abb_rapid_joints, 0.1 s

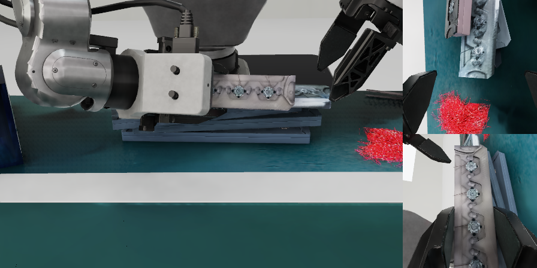R joints -82 -21 108 56 97 33 85, 213 14 63, -54 79 -30, 42 -6 -90, 35. L joints -22 72 -16 -36 -11 42 -69, 191 131 71, -2 -48 -88, -100 2 1, 82. Camera 709 25 264, -89 -5 -45, -5 100 -2
T_ROB_R: MoveAbsJ [-81.8,-20.9,107.9,55.6,96.7,33.1,84.8], vmax, fine, tool0;
T_ROB_R: g_MoveTo 34.8;
T_ROB_L: MoveAbsJ [-21.9,72.0,-16.3,-36.1,-11.5,42.2,-69.4], vmax, fine, tool0;
T_ROB_L: g_MoveTo 81.8;

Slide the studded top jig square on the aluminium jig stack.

T_ROB_R: MoveAbsJ [-83.2,-25.0,106.5,48.0,97.3,31.7,78.9], vmax, fine, tool0;
T_ROB_R: g_MoveTo 24.8;
